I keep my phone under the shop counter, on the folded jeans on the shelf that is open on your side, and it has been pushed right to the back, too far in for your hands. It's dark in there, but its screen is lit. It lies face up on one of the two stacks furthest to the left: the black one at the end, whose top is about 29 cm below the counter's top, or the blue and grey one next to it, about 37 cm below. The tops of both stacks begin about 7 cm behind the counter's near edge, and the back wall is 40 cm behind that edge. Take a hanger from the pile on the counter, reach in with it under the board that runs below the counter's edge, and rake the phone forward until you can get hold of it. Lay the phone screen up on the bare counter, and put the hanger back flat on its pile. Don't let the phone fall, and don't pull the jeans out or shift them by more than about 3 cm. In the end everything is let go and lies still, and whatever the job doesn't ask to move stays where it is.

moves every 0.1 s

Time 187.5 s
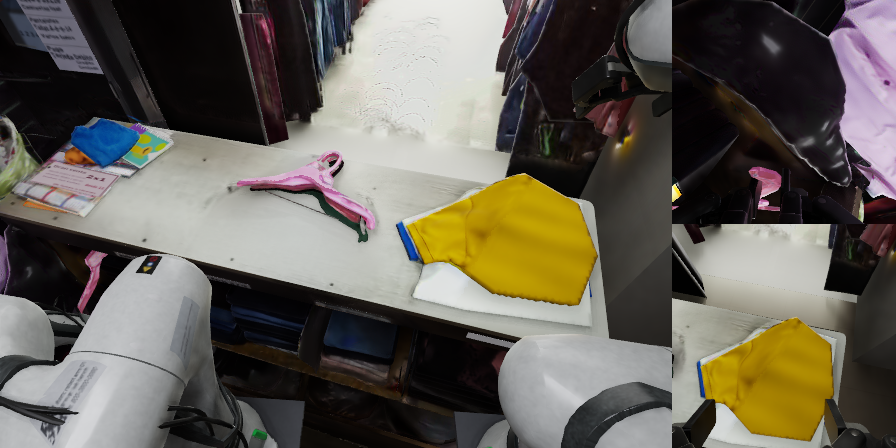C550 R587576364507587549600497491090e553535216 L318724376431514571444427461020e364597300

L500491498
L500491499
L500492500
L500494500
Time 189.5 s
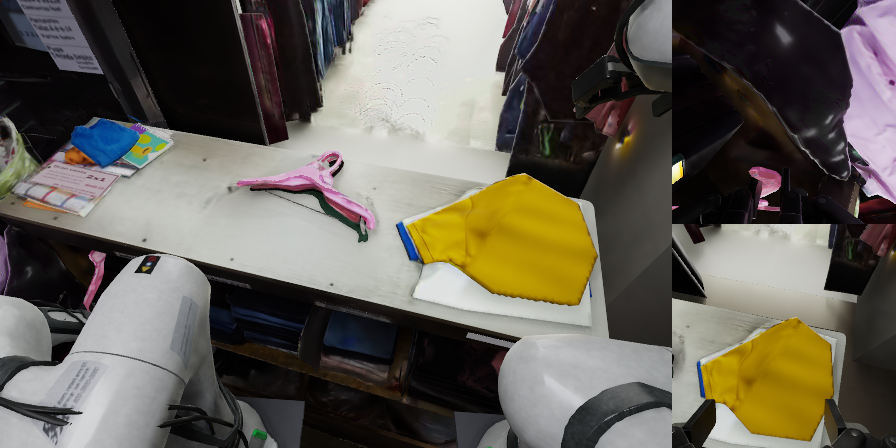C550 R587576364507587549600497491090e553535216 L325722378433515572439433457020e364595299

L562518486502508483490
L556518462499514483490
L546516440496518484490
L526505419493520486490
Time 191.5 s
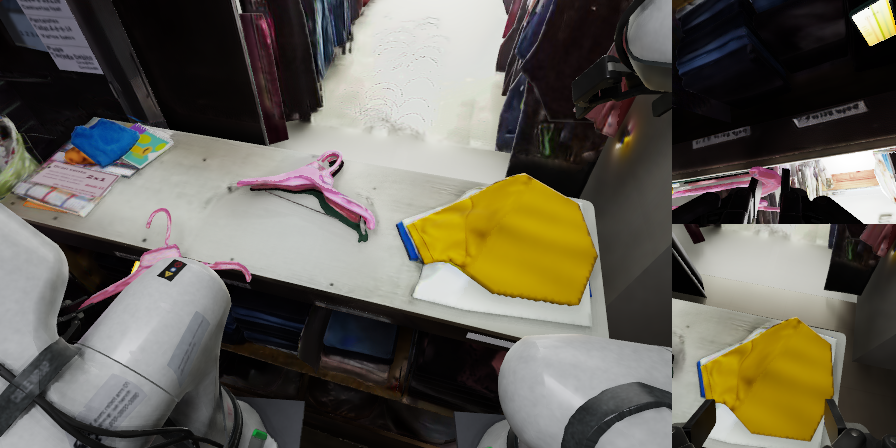C550 R587576364507587549600497491090e553535216 L365670351550541576423481561020e385536305

L539475571490515501490
L540477570491514503490
L542478569491513504490
L543479568491512505490
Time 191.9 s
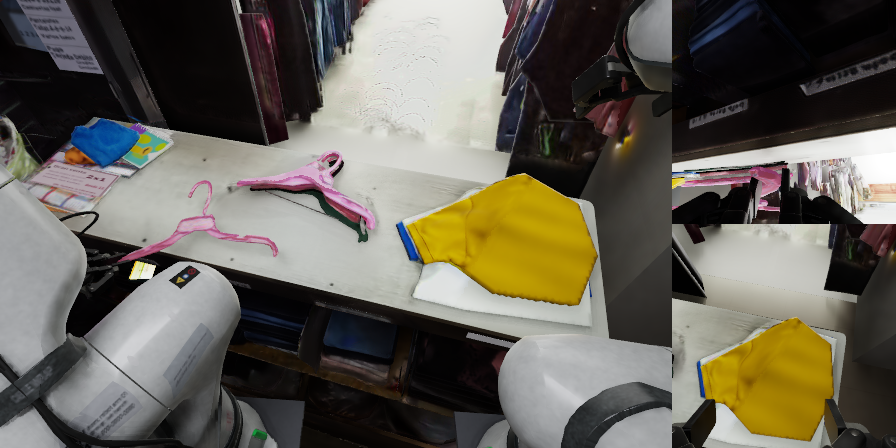C550 R587576364507587549600497491090e553535216 L381663375564546561436489576020e396530314

L544479568491511505490
L546480567492510506490
L547480567493509507490
L549481567493508507490
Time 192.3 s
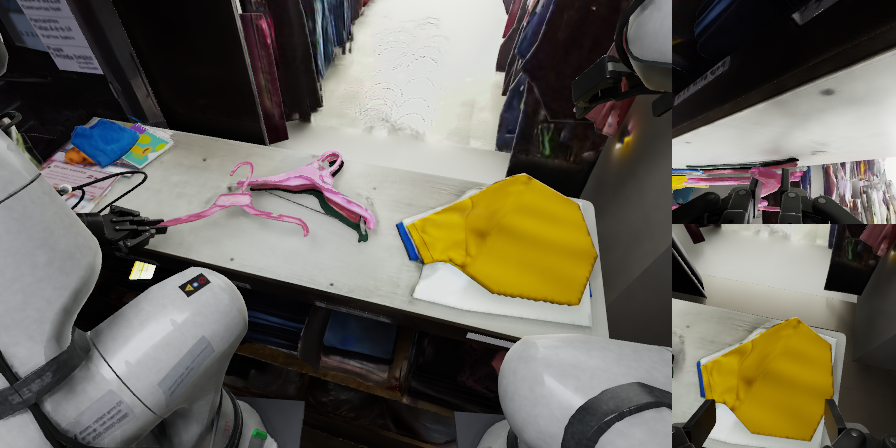C550 R587576364507587549600497491090e553535216 L398659394570552548446495584020e406526320

L550481568494507507490
L550483567495506508490
L549485567496505508490
L546490562497504508490
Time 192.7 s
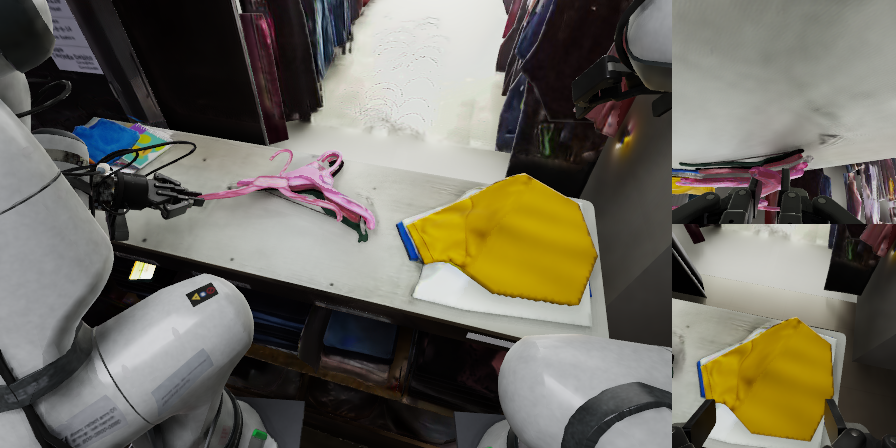C550 R587576364507587549600497491090e553535216 L416656410571559537455498589020e415523325

L542493557498502507490
L535498549499501506490
L529501544499500505490
L518508536500499504490
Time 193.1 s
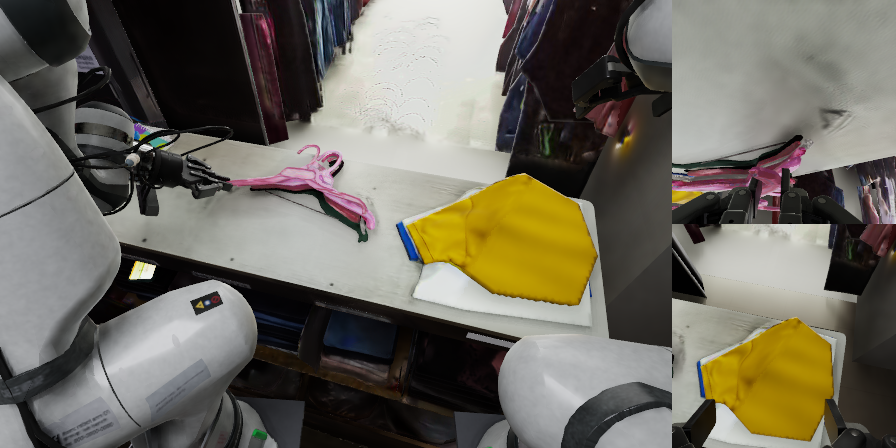C550 R587576364507587549600497491090e553535216 L430655420570565531460499592020e421524328

L509515531501498503490
L500517525501497502490
L495515522502496500490
L494509522503496500490
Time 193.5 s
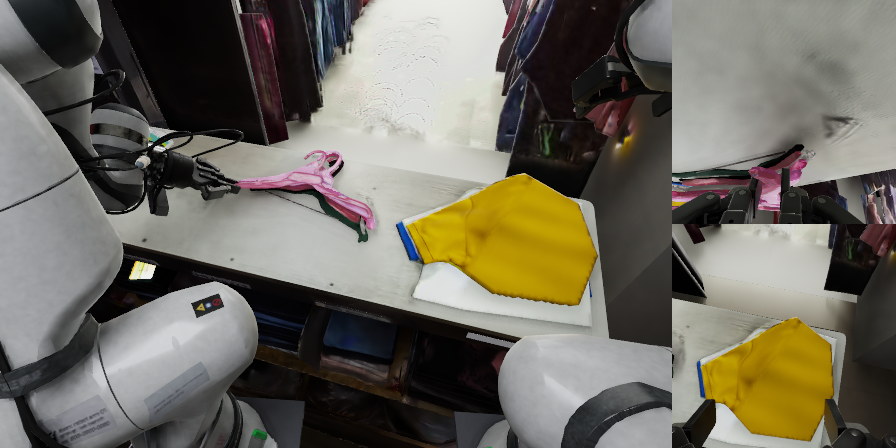C550 R587576364507587549600497491090e553535216 L432660421569567529460501592020e421525331

L494503522503497500490
L494500522504497500490
L494499522504497501490
L494499521504497501490
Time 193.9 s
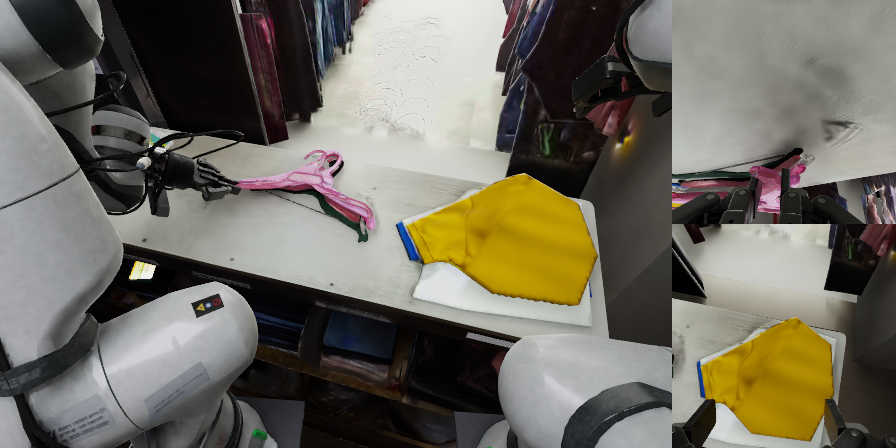C550 R587576364507587549600497491090e553535216 L432661422569567529460501592020e420526332

L494499521504497501490
L496499519504497500490
L499500514503498500490
L501501508
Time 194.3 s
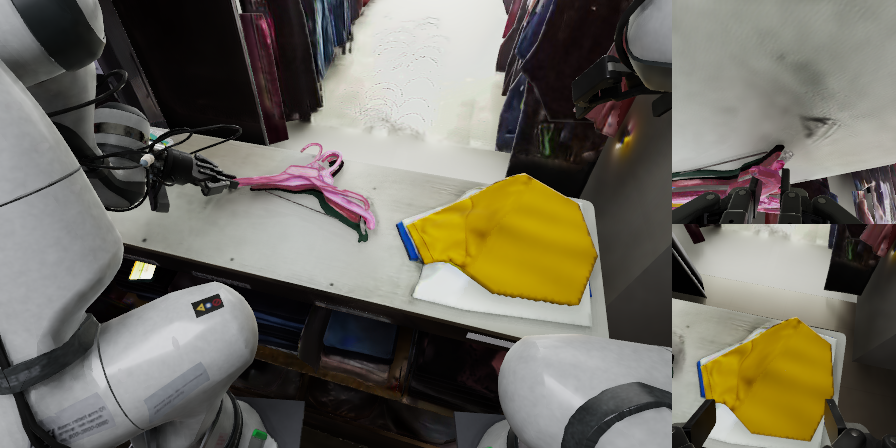C550 R587576364507587549600497491090e553535216 L430660426568566533458498591020e420527333

L502501503
hold
L500499498
L500498498
L499498498
L500498498
L500498498
L500498498
L500498498
L500498498
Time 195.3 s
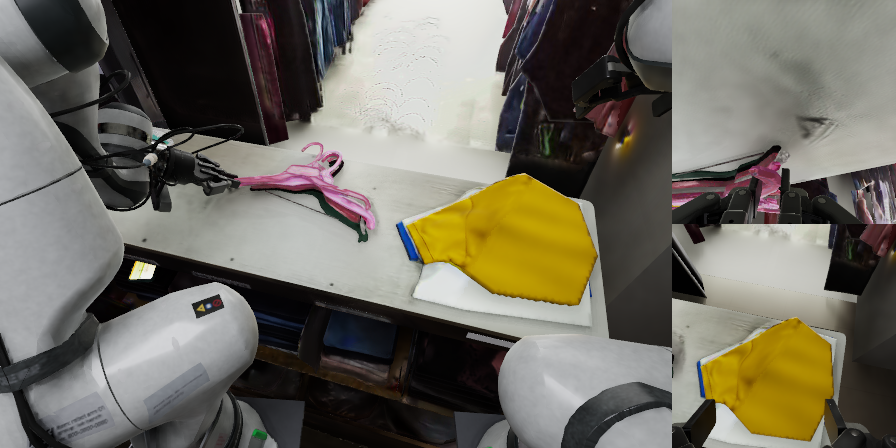C550 R587576364507587549600497491090e553535216 L431661427568566533458497591020e420528334

L500498498500500500534
L500499498500500500534
L500498498500500500534
L500498498500500500525
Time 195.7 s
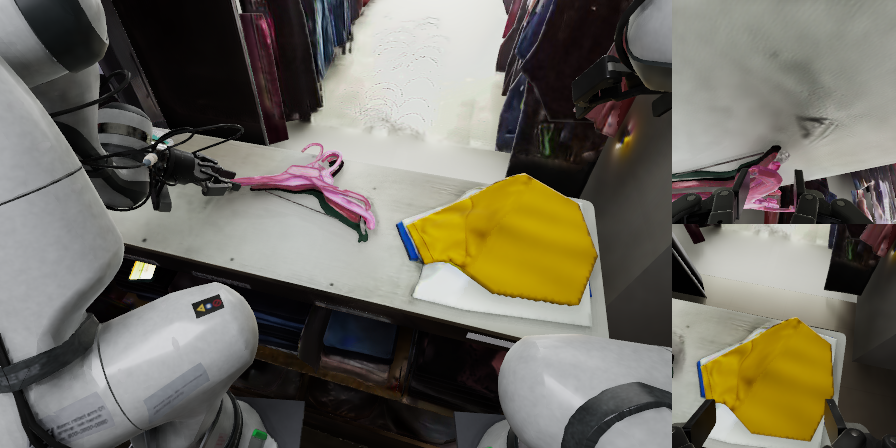C550 R587576364507587549600497491090e553535216 L431661427568566533458497591048e420528334

L496495496500500500511
L492491494
L480481487500499499500
L470472481501498498500
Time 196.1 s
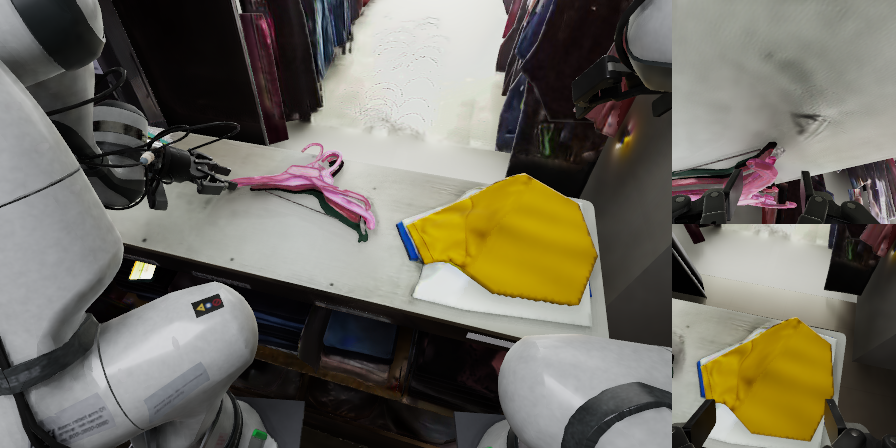C550 R587576364507587549600497491090e553535216 L428658427567565535456496590053e420526332

L453472468501493496500
L440476458502490496500
L433487448502487495500
L432496444503484494500
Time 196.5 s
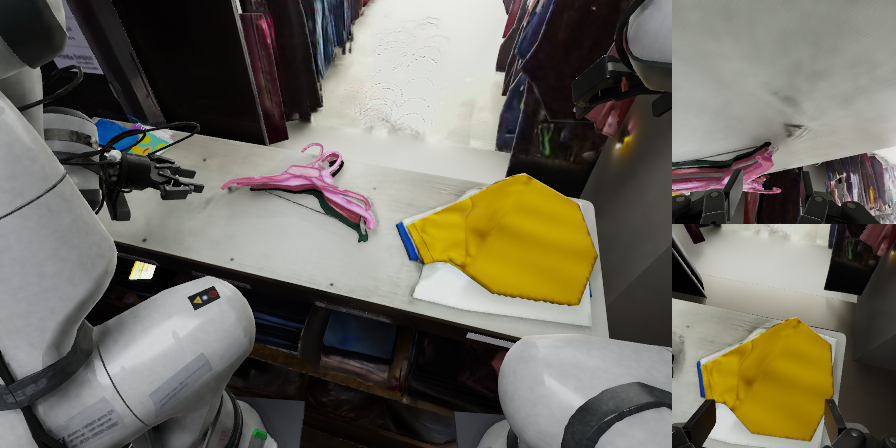C550 R587576364507587549600497491090e553535216 L409652417564563545446495584053e417522324

L435504444503482494500
L437510445504481494500
L440514446504480494536
L441517447504479494536
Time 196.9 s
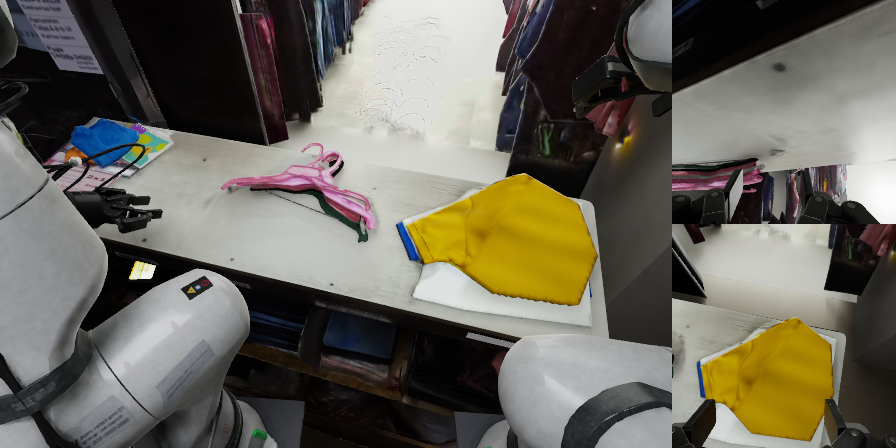C550 R587576364507587549600497491090e553535216 L388655400555558560429495570060e410522317

L443524448504478494535
L444532448504477494522
L449547454503477494509
L454560459503477494500
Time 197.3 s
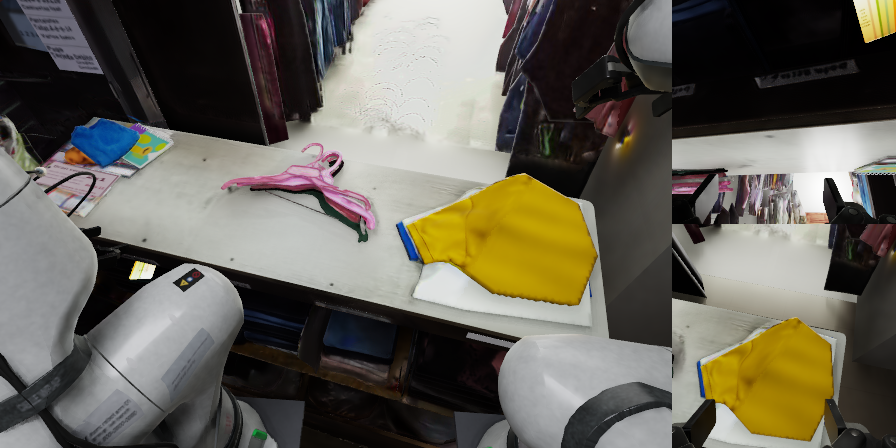C550 R587576364507587549600497491090e553535216 L370662384539554575413495549089e402525313

L463575473502478493500
L470585484501479493500
L474592498500481493500e448571529
L475596508500483494500e450579531
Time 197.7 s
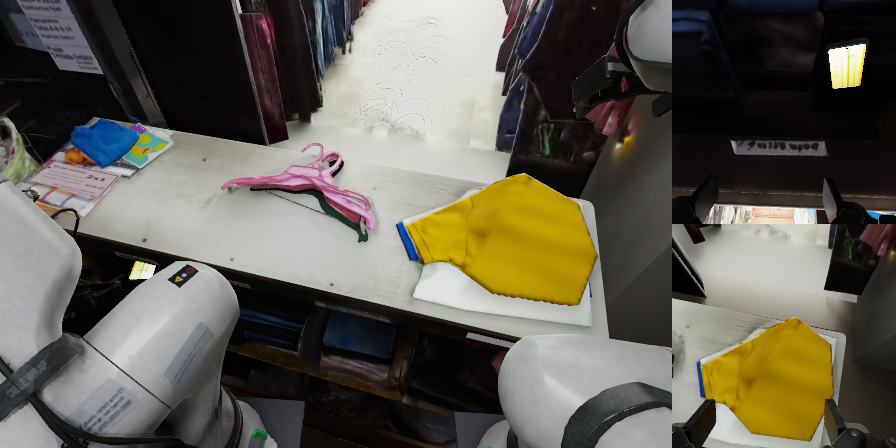C550 R587576364507587549600497491090e553535216 L361683377522552583403500526089e389538317

L475597517500485495500
L474598523500486497500
L470594529501488498500
L466590532500489500500
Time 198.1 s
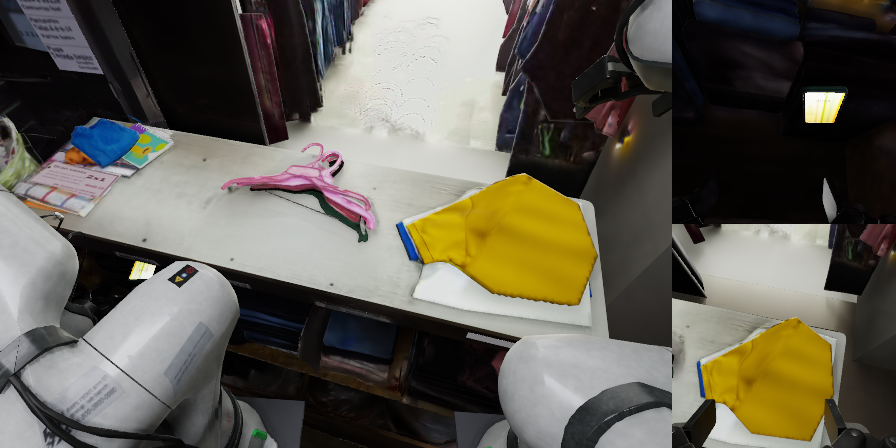C550 R587576364507587549600497491090e553535216 L353707382510551585401502510089e379558324

L464581535500491501500
L464573537500492502500
L470563537500495502500
L476556536500497502500
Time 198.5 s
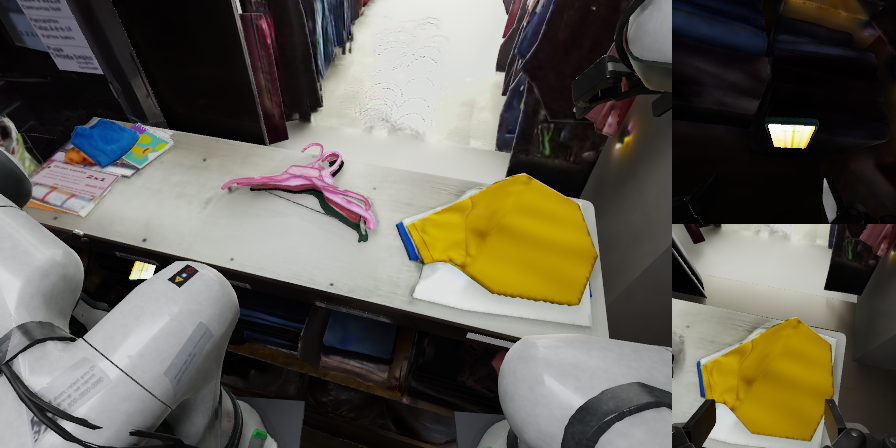C550 R587576364507587549600497491090e553535216 L343725392500551586400500501089e375576328

L484547532
L489541529
L494533522499499499500
L497527516
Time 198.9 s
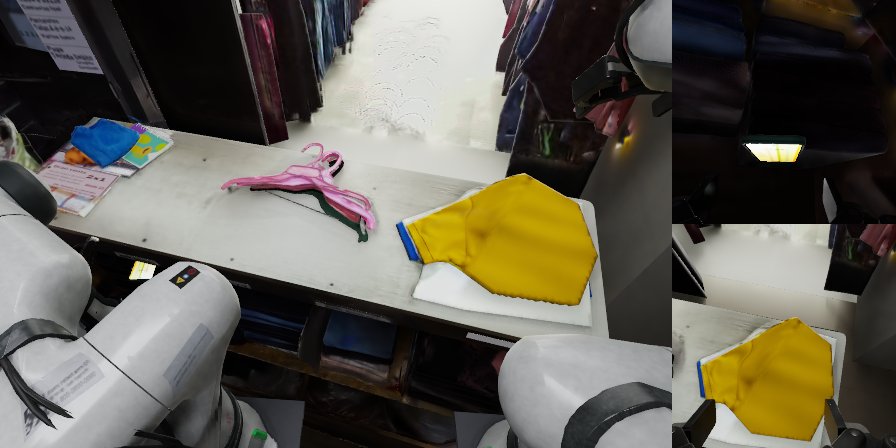C550 R587576364507587549600497491090e553535216 L338732399498551586400497500089e376586330

L501521510
L503517506499500497500
L503514503499500497500
L504513502499500497500
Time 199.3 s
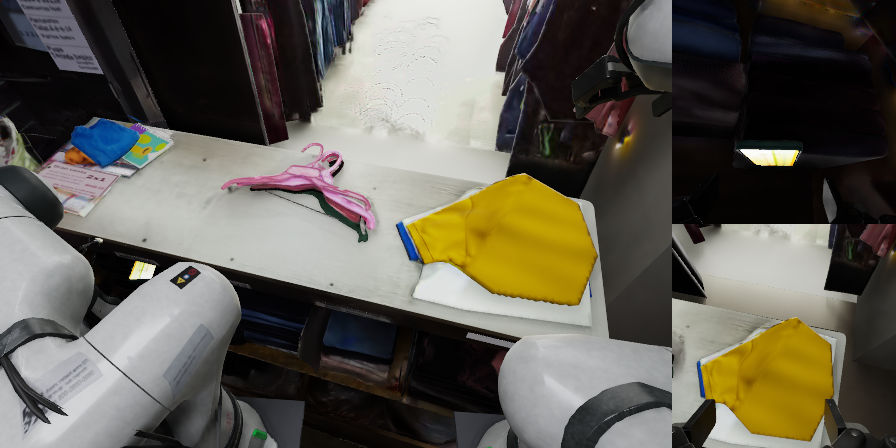C550 R587576364507587549600497491090e553535216 L337734401498551586400497499089e376589331

L505513502499500497500
L505513502499500497500
L505512502
L504509502
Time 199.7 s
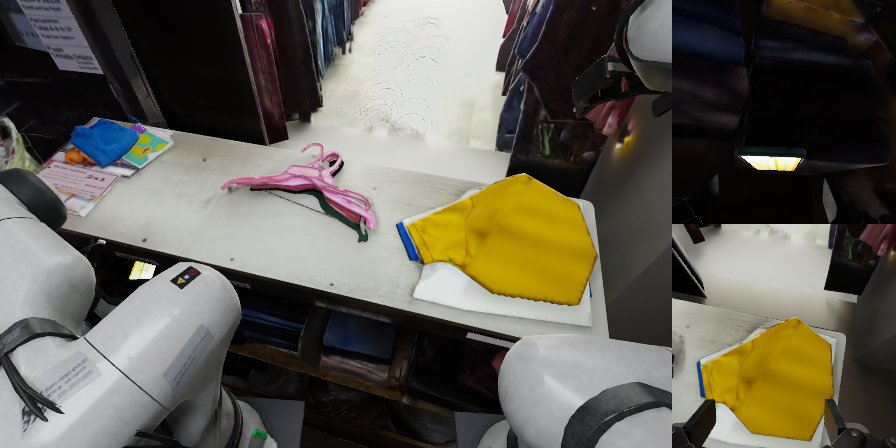C550 R587576364507587549600497491090e553535216 L338737401498552586400499499089e376591331

L502505501
hold
hold
L500497499
